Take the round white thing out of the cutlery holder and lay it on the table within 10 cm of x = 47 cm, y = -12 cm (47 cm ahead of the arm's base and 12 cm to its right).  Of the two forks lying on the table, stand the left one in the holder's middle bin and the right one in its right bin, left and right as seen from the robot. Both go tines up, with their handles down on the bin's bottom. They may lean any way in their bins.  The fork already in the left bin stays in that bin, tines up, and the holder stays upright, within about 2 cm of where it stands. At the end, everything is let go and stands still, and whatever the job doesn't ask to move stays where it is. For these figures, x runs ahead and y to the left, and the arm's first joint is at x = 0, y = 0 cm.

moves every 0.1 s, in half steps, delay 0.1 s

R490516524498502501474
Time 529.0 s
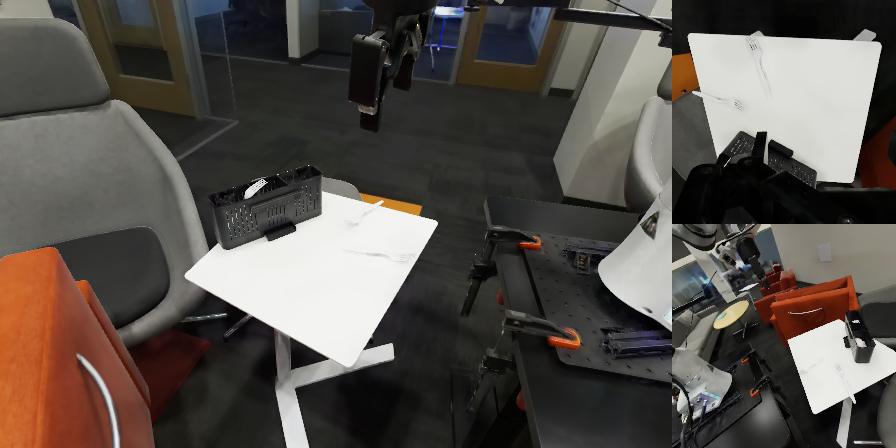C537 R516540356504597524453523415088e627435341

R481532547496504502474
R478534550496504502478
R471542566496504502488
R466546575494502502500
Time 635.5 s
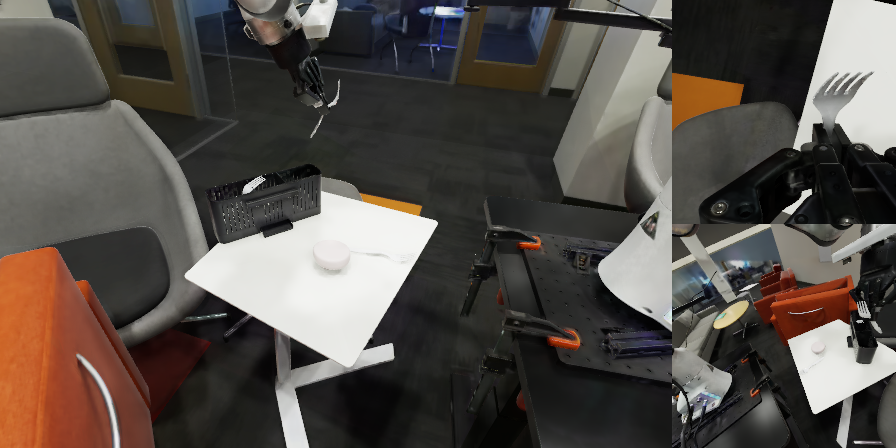C537 R497571443548586517491524403008e561471374

R480540489470456476493
R483540490470456476493
R482556488474460478493
R479570485476466480493
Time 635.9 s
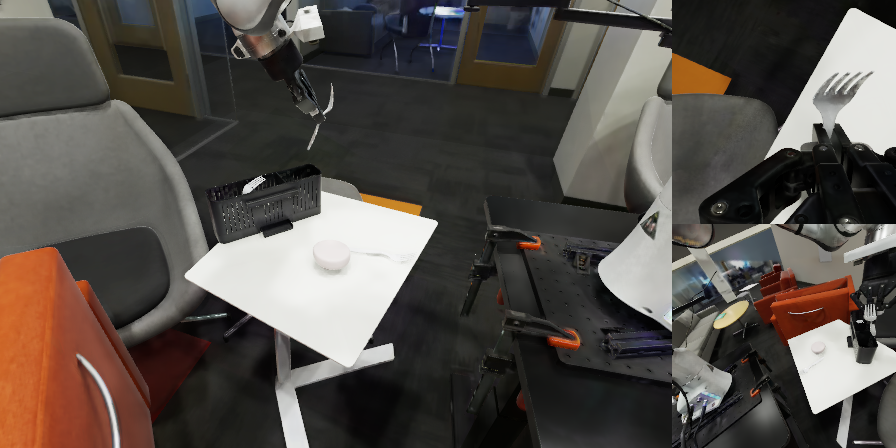C537 R494576443552584516514510402008e557479376

R476588484485478485493
R473600483491488489493
R473600483494494492493
R479572487497496493493
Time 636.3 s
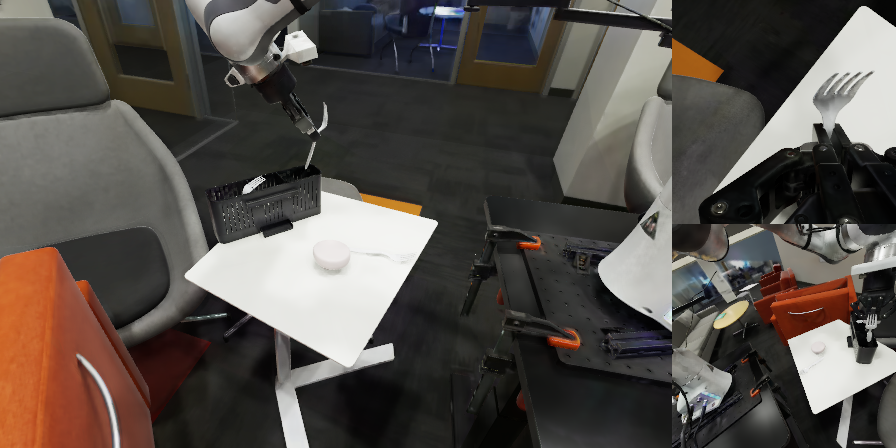C537 R492588442555582516525502403008e553488378

R479562487498498494493
R479554487
R481550486
R482548484
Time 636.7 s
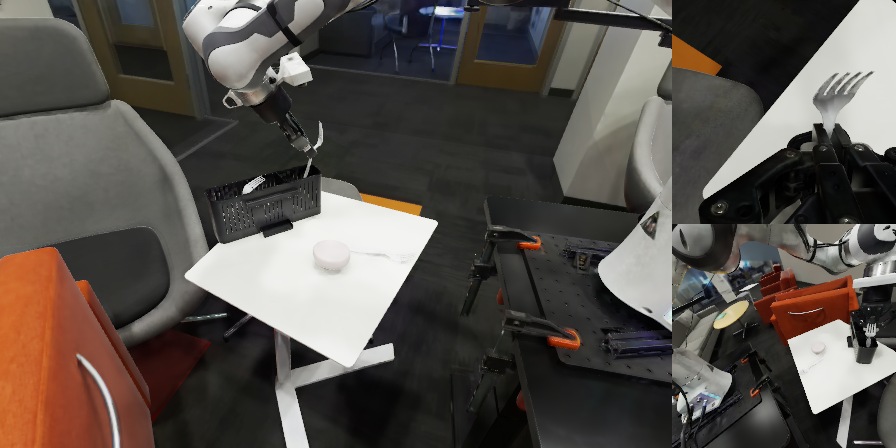C537 R490597442555582517526502404008e551497379

R486540482
R490534480
R492530480
R493528479
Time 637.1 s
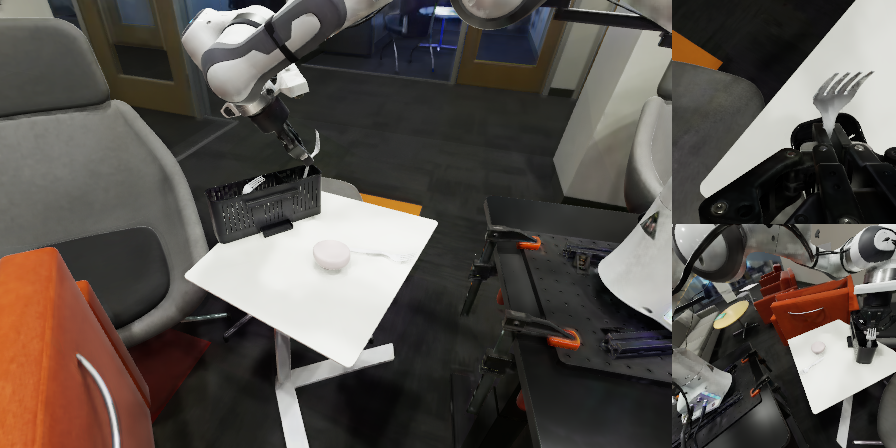C537 R488602442555582517527502404008e550502380

R493528479
R493528479
R493528477
R494522476
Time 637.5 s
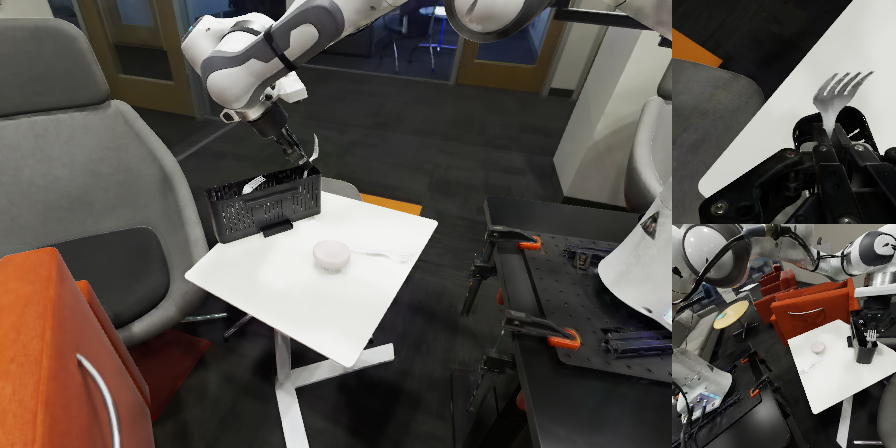C537 R487604442555582517527502404008e549506380

R497518477
R499512477
R499510477
R499508477
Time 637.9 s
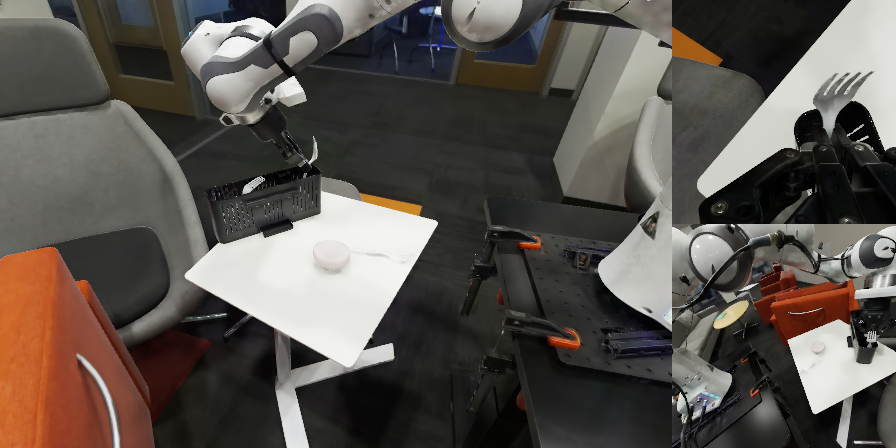C537 R487606442555582517527502404008e549508380

R499508477
R498510479
R498508484
R497506488
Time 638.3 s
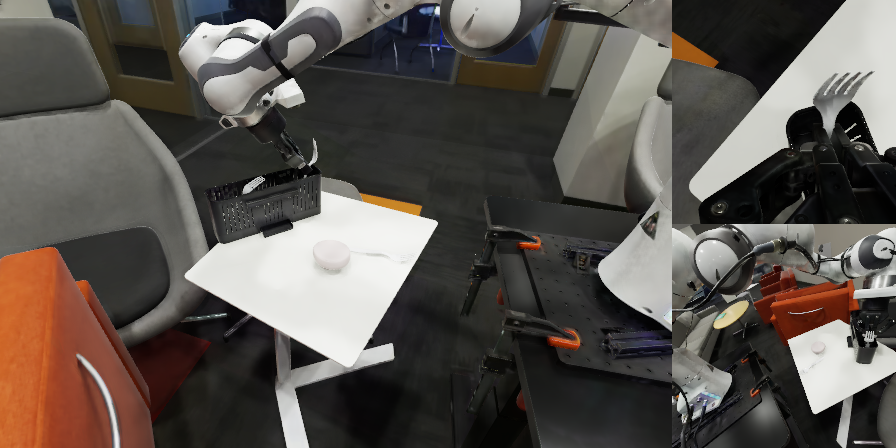C537 R487606441556581516527500404008e549509380

R498500494
R499496498
R501496502
R503496503
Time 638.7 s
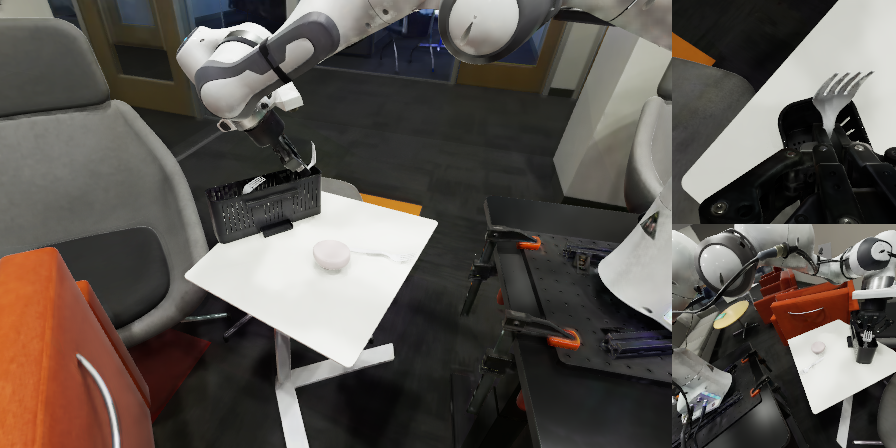C537 R486607439557581515527500404008e548511380

R503498503
R503498503
hold
hold
